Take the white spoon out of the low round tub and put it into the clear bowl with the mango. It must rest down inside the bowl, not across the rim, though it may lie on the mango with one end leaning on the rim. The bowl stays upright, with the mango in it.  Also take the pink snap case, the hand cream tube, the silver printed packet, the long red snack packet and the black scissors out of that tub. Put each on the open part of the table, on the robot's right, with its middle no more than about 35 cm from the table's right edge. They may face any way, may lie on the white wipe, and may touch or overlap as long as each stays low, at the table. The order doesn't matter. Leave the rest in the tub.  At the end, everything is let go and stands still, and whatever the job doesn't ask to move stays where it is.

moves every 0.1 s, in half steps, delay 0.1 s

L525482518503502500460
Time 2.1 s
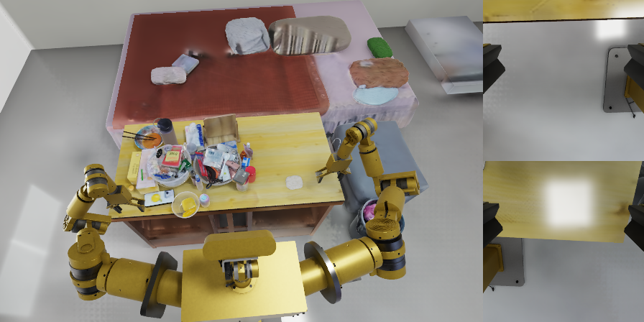C559 R607810409501600500599499511091e645757375 L374807371501600500600499504091e340759345

L551464534503506500460
L574446550506510500466e542442570
L588436558507510498486e546424571
L585434564508510500500
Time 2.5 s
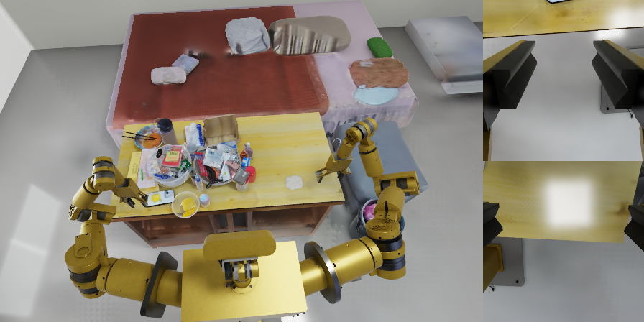C559 R607810409501600500599499511091e645757375 L387798379500600502600500499046e347751355

L591436564508510500500
L599446564510510498500e564430552
L604454565510512498500e559428542
L595462565513510501500
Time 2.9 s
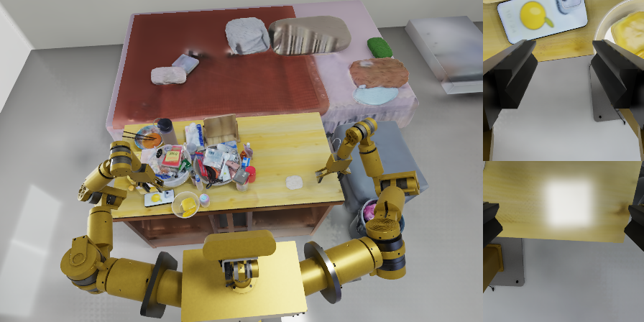C559 R607810409501600500599499511091e645757375 L407787393501600508600499492046e361738366

L604470565514510500500
L609480562514512497500
L609488562514510497500
L608492560516510498500
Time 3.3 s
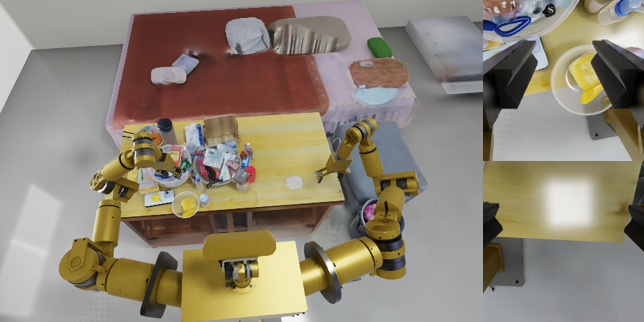C559 R607810409501600500599499511091e645757375 L428782407504598519599499485046e376730372

L608494560514512497500
L606496559513510498500
L605496561514508497500
L605498563514510497500
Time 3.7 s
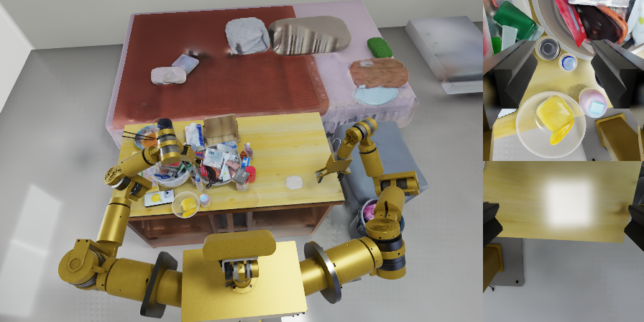C559 R607810409501600500599499511091e645757375 L450781421508595529597499477046e391726373

L602500563513510498500
L601502565513508498500
L600504569511506497500
L591520564510506498500
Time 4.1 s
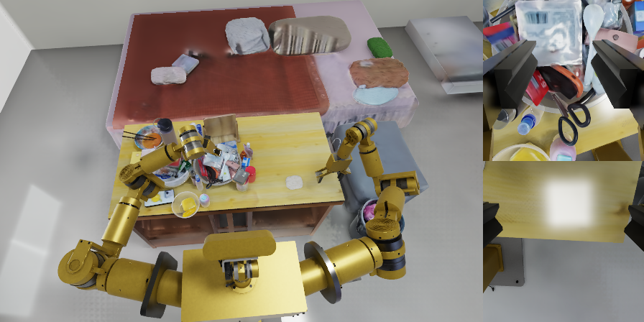C559 R607810409501600500599499511091e645757375 L471781437512592538596499471046e406723372

L582536558510504498500
L548556531
L516570507
L503548500
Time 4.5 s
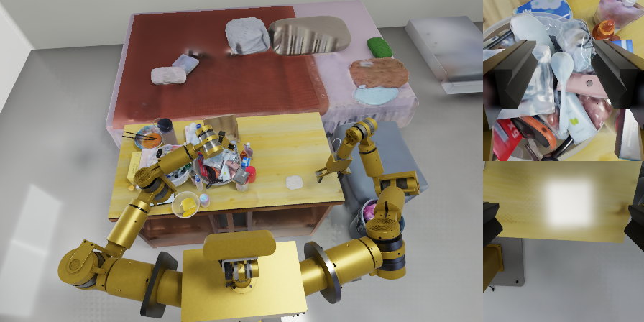C559 R607810409501600500599499511091e645757375 L482790446514589543595500469046e416724369

L501518496
L503504497
L503504497
L503504497
L503504497
hold
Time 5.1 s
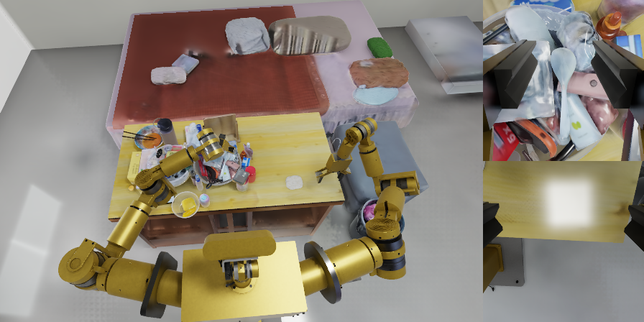C559 R607810409501600500599499511091e645757375 L482792446514590542595500469046e416727369

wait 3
L500518500
L501534501
L500552500
L499560501
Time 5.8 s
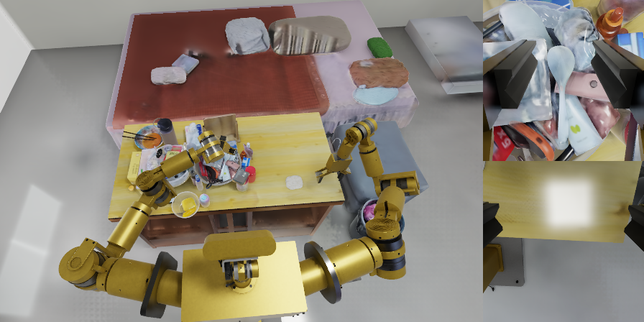C559 R607810409501600500599499511091e645757375 L482798446514590542595500469046e416730368

L497554503
L499542501
L499522501
L499506499
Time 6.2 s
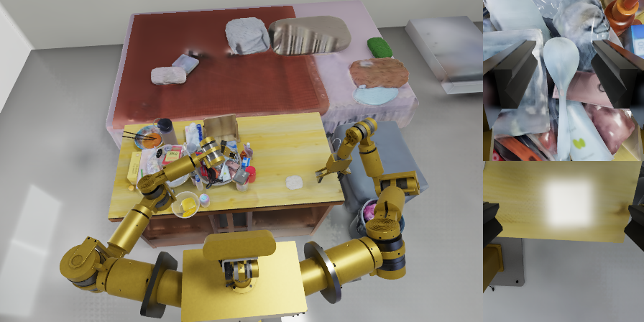C559 R607810409501600500599499511091e645757375 L482807447514590542595500470046e416734368

hold
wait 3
L499502501500500500495
L496504502500500500495
L497504500500500500492
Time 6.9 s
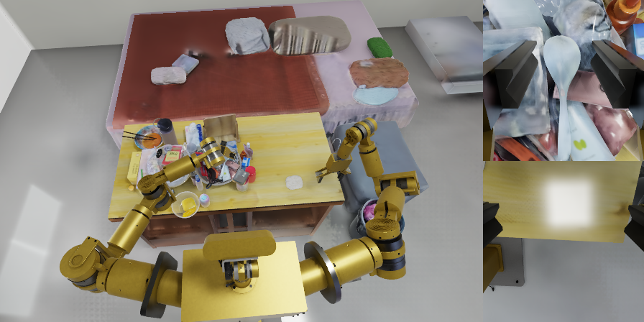C559 R607810409501600500599499511091e645757375 L482807447514590542595500469042e416734368

L499502501500500500492
L500500500500500500492
L500500500500500500492
L500500500500500500492
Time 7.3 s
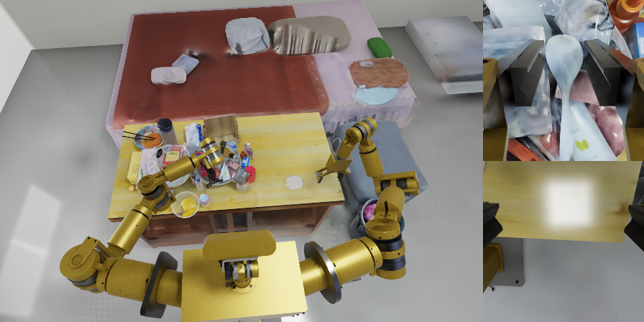C559 R607810409501600500599499511091e645757375 L482807447514590542595500469031e416735368

L500500500500500500492
L500500500500500500492
L500500500500500500495
L500500500500500500495
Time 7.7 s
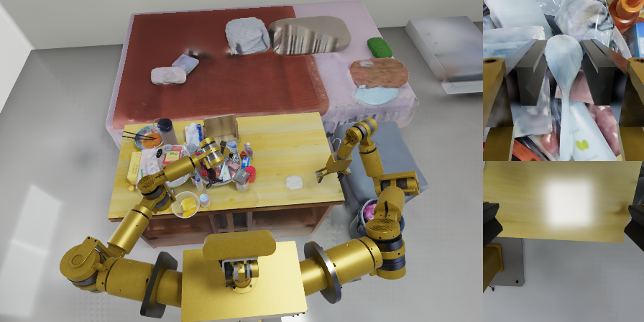C559 R607810409501600500599499511091e645757375 L482807447514590542595500469029e416735368

L500500500500500500506
L500490500
L500480500
L500458500
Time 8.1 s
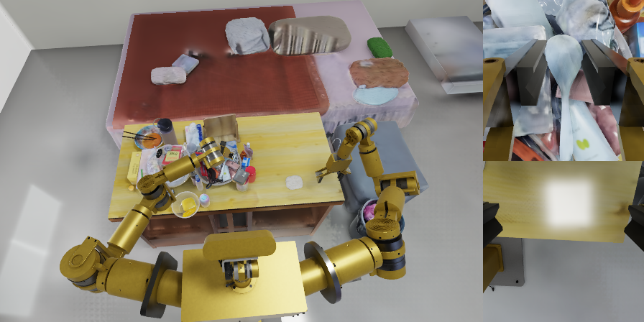C559 R607810409501600500599499511091e645757375 L481806447513590542595500470029e416733368

L500442500500502500500
L500430500497504500500
L497424497496504502500
L497434497
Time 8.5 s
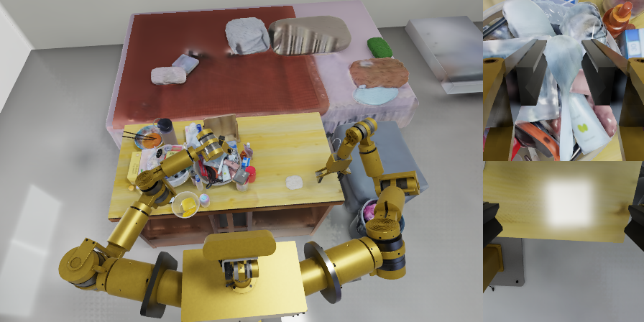C559 R607810409501600500599499511091e645757375 L480793446513591539595500467029e417726368

L500448497500502500500
L501472499e500470500
L501490501e499482501
L496496504
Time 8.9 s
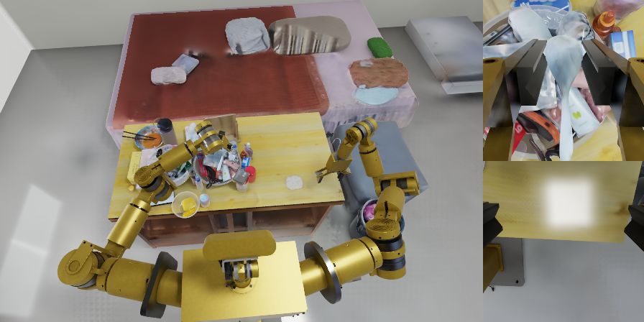C559 R607810409501600500599499511091e645757375 L481786445514591538594500466029e417720368

hold
hold
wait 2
L477500472492504503500
L452500443486506506500
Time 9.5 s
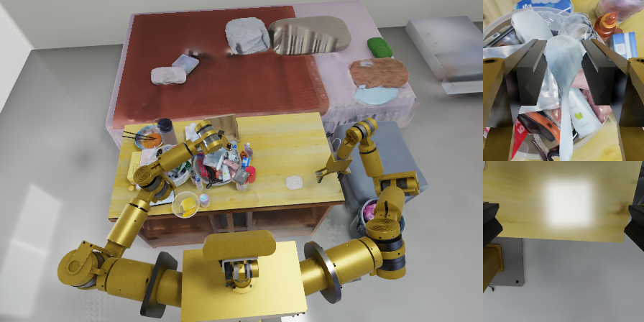C559 R607810409501600500599499511091e645757375 L479787442513592536594501465029e414719369

L433494426483506506500
L421496415480508509500
L417496413479508511500
L418498412479508508500
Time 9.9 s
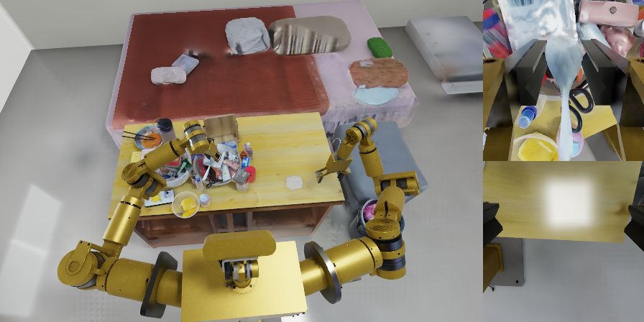C559 R607810409501600500599499511091e645757375 L465786427509597524592502460029e404720372

L418496412479508508500
L418498412478508509500
L418502409479508511500
L418506409480508509500
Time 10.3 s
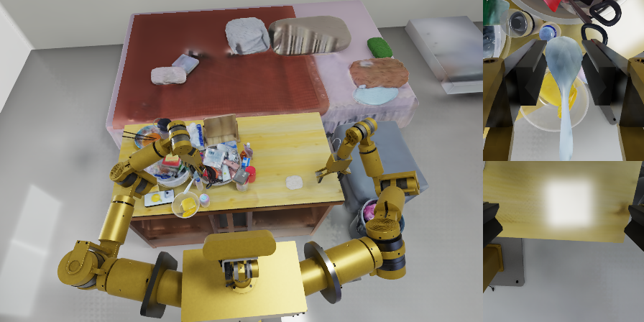C559 R607810409501600500599499511091e645757375 L445785404501600505589501454029e392723373

L439544431483508506500
L456580453487504505500
L477586472493502504500
L493580490
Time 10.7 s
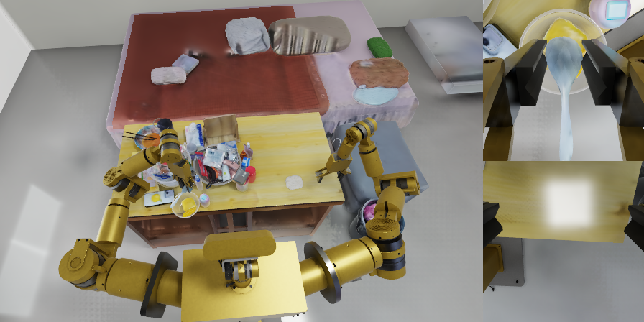C559 R607810409501600500599499511091e645757375 L436798393497600496587500450029e384731373

L497544494
L496514496
hold
hold
